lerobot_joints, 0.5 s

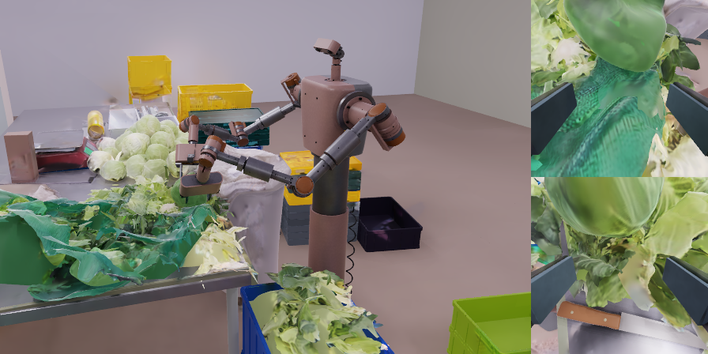R joints 148 -71 -118 -67 70 86 -47, 596 -165 122, 23 65 -73, 94 -33 0, 76. L joints -142 -86 121 -64 -67 86 59, 628 127 149, -1 -69 -72, -100 2 0, 78. Camera 942 1740 825, -32 -88 -34, -94 34 0
{"right_j1.pos": 147.9, "right_j2.pos": -71.1, "right_j3.pos": -117.5, "right_j4.pos": -66.7, "right_j5.pos": 70.4, "right_j6.pos": 85.8, "right_j7.pos": -46.9, "right_grip.pos": 98, "left_j1.pos": -142.1, "left_j2.pos": -85.8, "left_j3.pos": 121.3, "left_j4.pos": -63.7, "left_j5.pos": -66.8, "left_j6.pos": 86.2, "left_j7.pos": 58.9, "left_grip.pos": 99}

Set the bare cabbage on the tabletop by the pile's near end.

{"right_j1.pos": 147.9, "right_j2.pos": -71.1, "right_j3.pos": -117.5, "right_j4.pos": -66.7, "right_j5.pos": 70.4, "right_j6.pos": 85.8, "right_j7.pos": -46.9, "right_grip.pos": 98, "left_j1.pos": -142.7, "left_j2.pos": -86.5, "left_j3.pos": 122.8, "left_j4.pos": -59.6, "left_j5.pos": -69.0, "left_j6.pos": 84.2, "left_j7.pos": 62.6, "left_grip.pos": 99}
